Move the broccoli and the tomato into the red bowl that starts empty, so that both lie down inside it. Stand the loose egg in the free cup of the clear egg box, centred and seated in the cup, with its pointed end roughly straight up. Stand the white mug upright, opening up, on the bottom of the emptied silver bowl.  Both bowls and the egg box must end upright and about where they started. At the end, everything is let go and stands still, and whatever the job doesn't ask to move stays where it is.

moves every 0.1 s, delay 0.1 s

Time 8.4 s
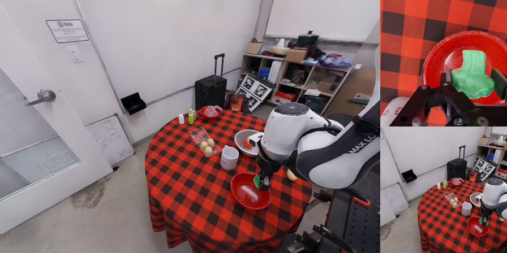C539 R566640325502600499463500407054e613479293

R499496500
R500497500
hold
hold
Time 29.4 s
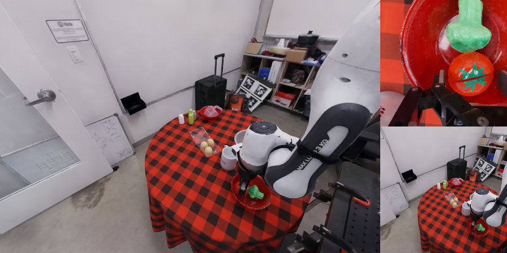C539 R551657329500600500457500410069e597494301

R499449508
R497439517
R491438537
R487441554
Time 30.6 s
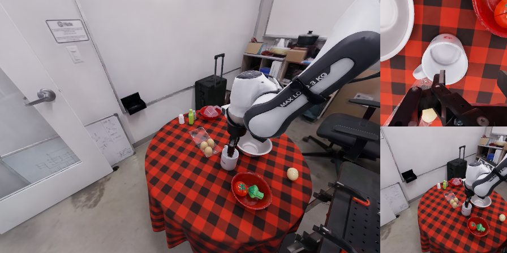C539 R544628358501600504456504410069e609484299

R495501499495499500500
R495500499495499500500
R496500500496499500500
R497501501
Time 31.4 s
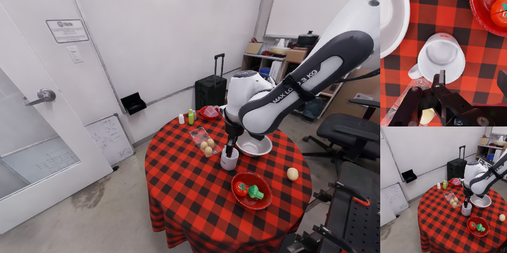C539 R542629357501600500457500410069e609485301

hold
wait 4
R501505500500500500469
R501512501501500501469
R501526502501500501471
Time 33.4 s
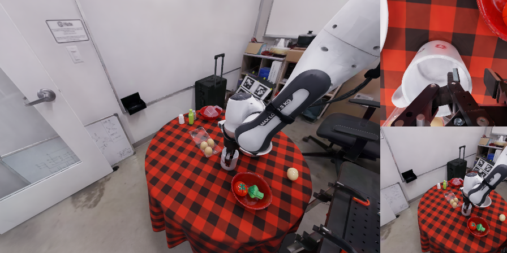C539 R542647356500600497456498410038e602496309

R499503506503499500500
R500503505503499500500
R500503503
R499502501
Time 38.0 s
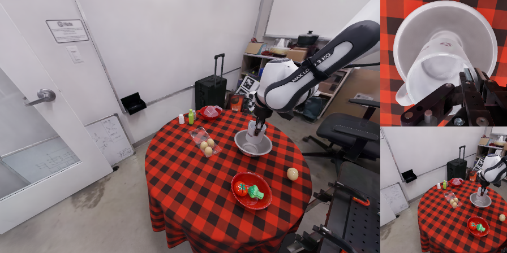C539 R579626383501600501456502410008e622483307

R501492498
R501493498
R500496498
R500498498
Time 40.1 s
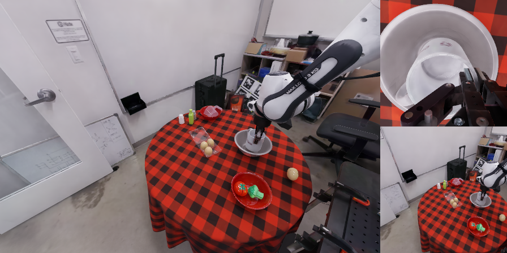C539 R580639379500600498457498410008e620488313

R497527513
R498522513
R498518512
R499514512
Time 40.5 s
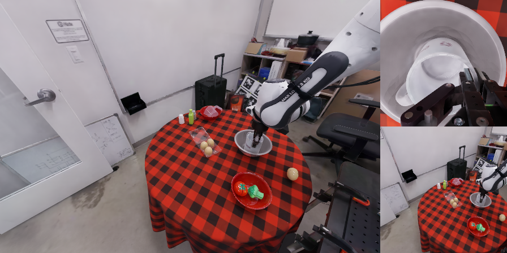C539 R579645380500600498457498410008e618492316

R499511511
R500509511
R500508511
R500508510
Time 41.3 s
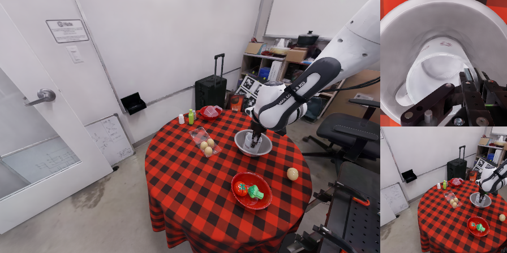C539 R579648383500600499457499410008e617495318

hold
hold
hold
hold
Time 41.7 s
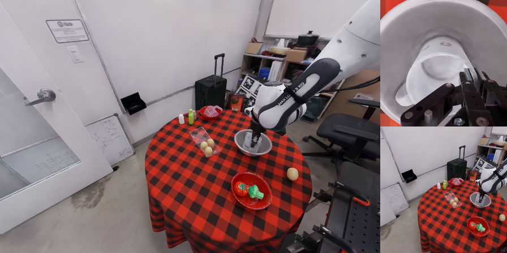C539 R579648383500600500457500410008e617495318

hold
hold
R500499499500500500540
R500499499500500500540
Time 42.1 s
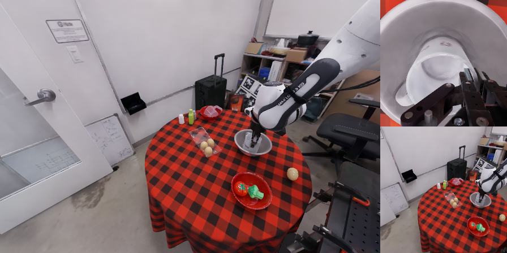C539 R579648383500600500457500410009e617495318

R500494499500500500540
R501491498499500500540
R501478497499500500532
R502465496499500500523
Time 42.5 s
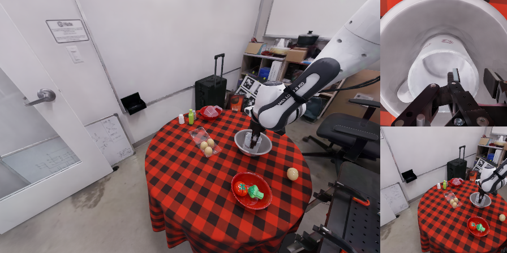C539 R579647384500600501457501410042e617494318

R510460484500491494513
R519460471501482488500
R531473452502470480500
R539486439502462475500
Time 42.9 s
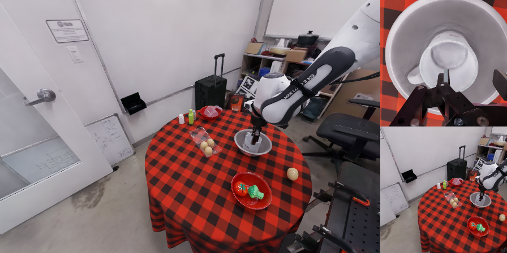C539 R580638384506600505468507405060e617489312

R544497432501458471500
R546503431500457470500
R547505434500457469500
R548505437500457469500
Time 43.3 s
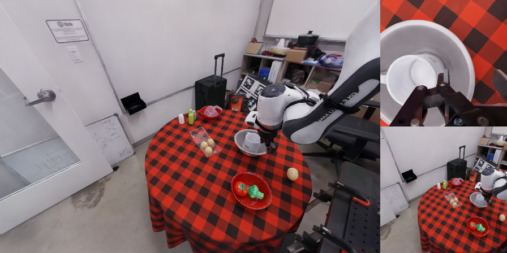C539 R590638368529594518516514402060e612484302

R548505440500458469500
R547504442500459468500
R542503450501464470500
R537503457502469472500
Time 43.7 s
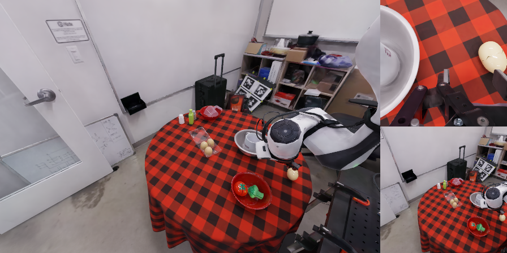C539 R603642350545582536560502420060e605483294

R529502470502477478500
R523501479501484483500
R516499490501491489500
R511498496501496493500
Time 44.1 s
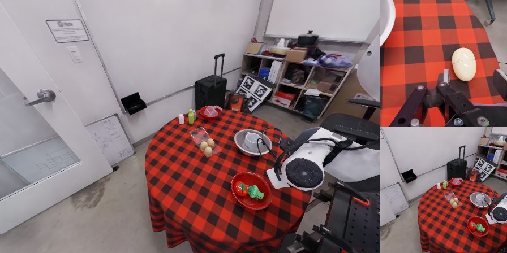C539 R610644340550572549577489437060e599485288

R508496499501498496500
R506496500501499497500
R506496500501499497500
R506496499501500497500
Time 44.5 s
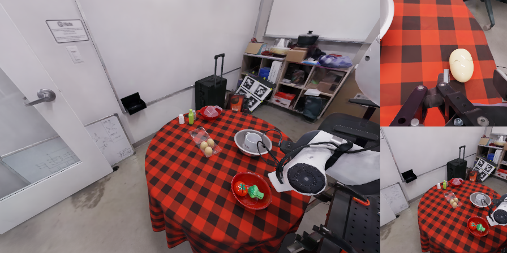C539 R611644340550570550578488439060e598485288

R505497498
R503498497
R502499498
R501499499
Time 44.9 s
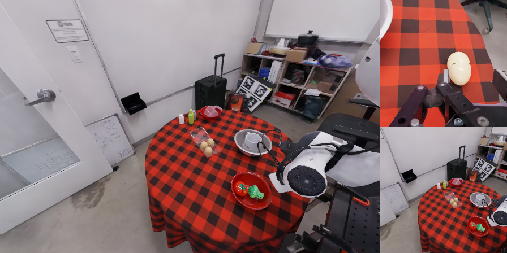C539 R612643340552568552578486439060e598485288

hold
hold
hold
hold
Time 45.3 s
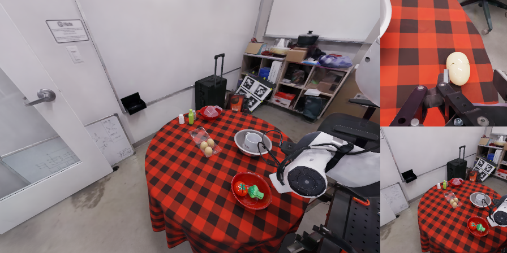C539 R612643340552568551578486439060e598485288

hold
hold
hold
hold
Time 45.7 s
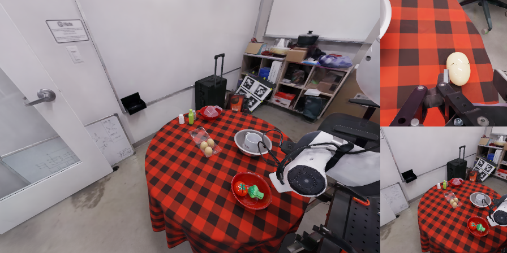C539 R612643340552569551578487439060e598485288

hold
hold
R503506502499499500514
R505512505500499500514
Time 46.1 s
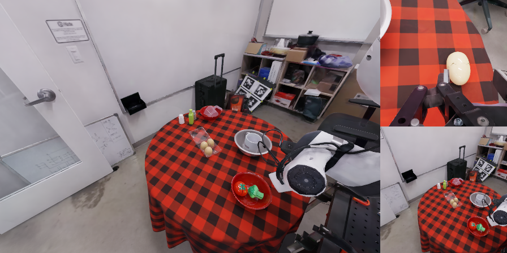C539 R612643340552569551578486439061e598485288

R509524510499499500512
R512536514
R512543517
R511547517
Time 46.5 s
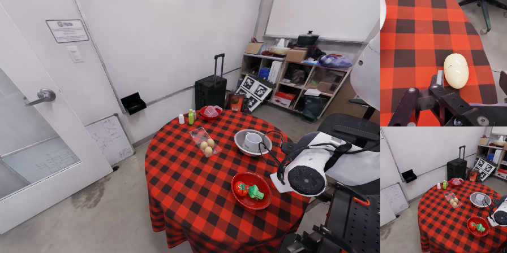C539 R615646341553568551578485439074e597488290

R508544516
R506540515
R503533513
R502527511
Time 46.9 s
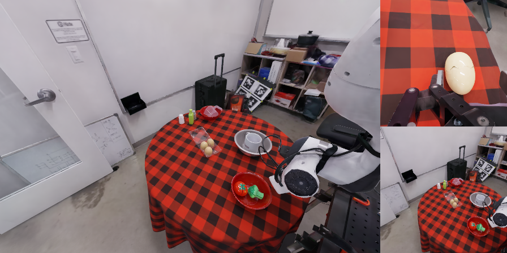C539 R618655344553568550578484439074e591496296

R501521508
R501516507
R500513506
R500512505
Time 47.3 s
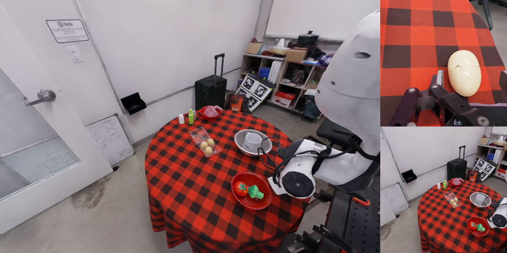C539 R618658345553568550578484439074e589499297

R500512505
R501512505
R501510504
R501507503
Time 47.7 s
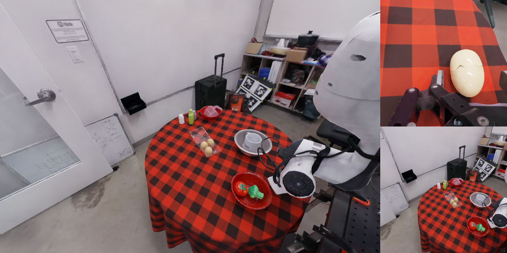C539 R618659346552569550578485439074e588500298

R499504501
R498501500
hold
R499498500
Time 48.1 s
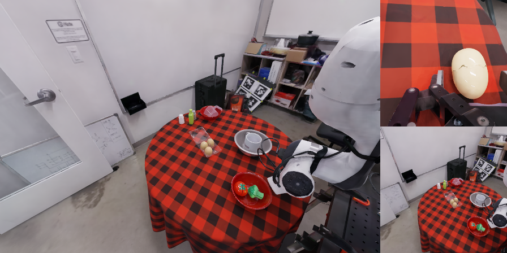C539 R619661346552569550578486439074e587502298

R499498499
R499498499
R499498499
R499498499
R500498499
R501498500
R501498500
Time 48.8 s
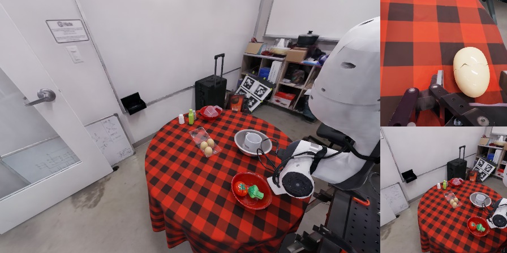C539 R618661346551569551578486440074e587502298

R502498500
R501498499
R501498499
R501498499
R501498499500500500460
R501498499500500500460
R501498499500500500460
R500498500500500500460
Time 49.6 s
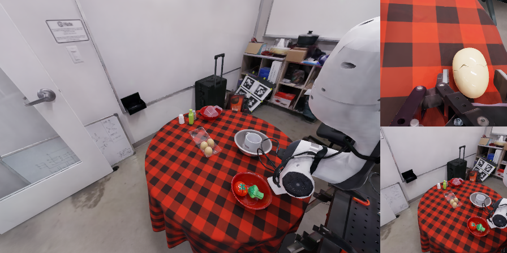C539 R618661346552569551578486440057e587502298

R500499500501500500460
R500499500501500500460
R500499500501500500460
R500499501500500500460
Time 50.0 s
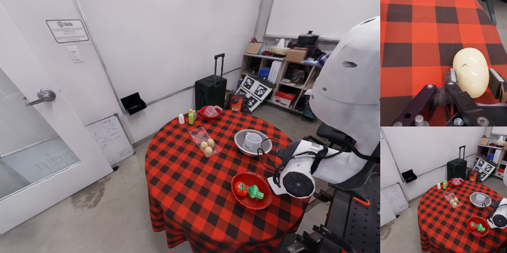C539 R618661346552569551578486439043e587502298

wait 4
R499497499
R498494498
R495486495
R493479493
R490467492
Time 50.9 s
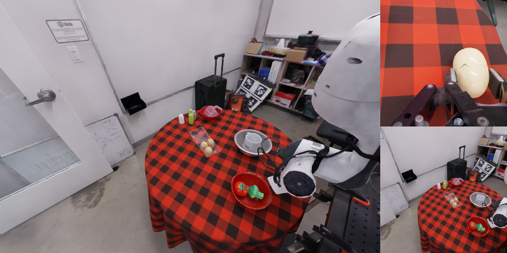C539 R617659346551570551578487439043e589500297

R488458491499501501490
R478451495498506507490
R471446500496511513490
R461448509494517521490
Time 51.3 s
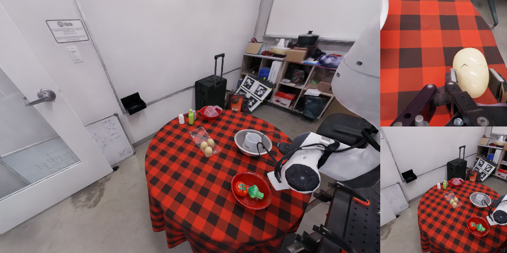C539 R612649345549571550577490438043e596490293

R455453516492521527490
R449463523490526532490
R446471528489529535490
R440480533490531536490
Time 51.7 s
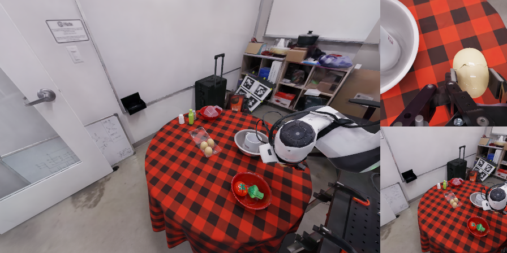C539 R598636349538586535562504422043e611478290

R434486538491533537490
R430493542493534537490
R427497545494535537490
R427503547496535537490
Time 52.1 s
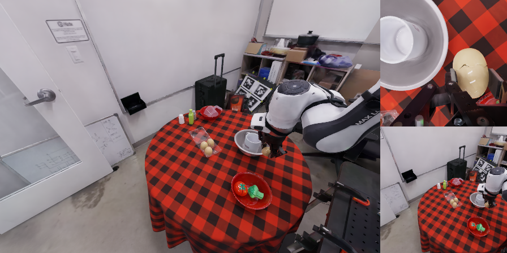C539 R580629357511598517526513404043e619477294

R428508548497536538490
R431513548498535538490
R433515548498534538490
R436516548498532538490
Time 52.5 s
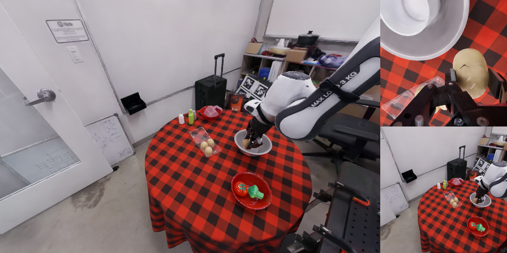C539 R560627368480597516485513402043e622481304

R437515548498532538490
R444515544497529535490
R450514541496526533490
R461512534496520526490
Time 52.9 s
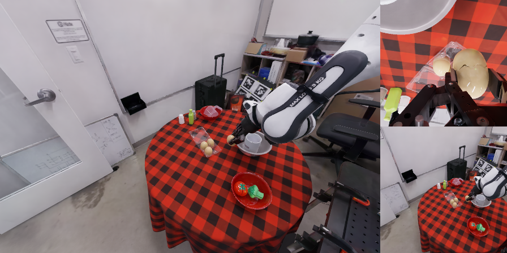C539 R544629378454586524457502410043e628493321

R470509530497516521490
R480506524498511514490
R486503519499508510490
R491501516499506507490
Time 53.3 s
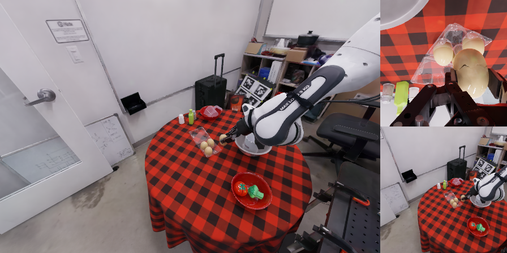C539 R537632382444578528447492415043e633505331

R494499514499505505490
R496499513500505504490
R497500512500505504490
R498501510500504503490
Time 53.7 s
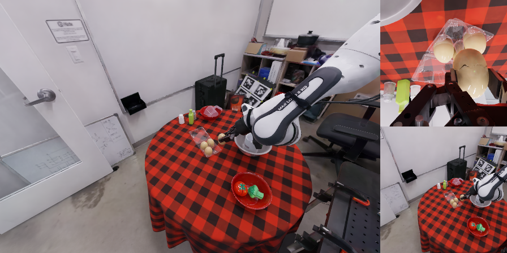C539 R536632384442577529446491417043e633507332

R498503507499502502490
R499502504
hold
hold
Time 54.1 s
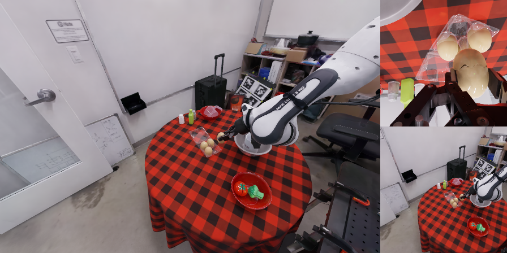C539 R535632386441575530443489418043e634509334

hold
R500499498
hold
hold
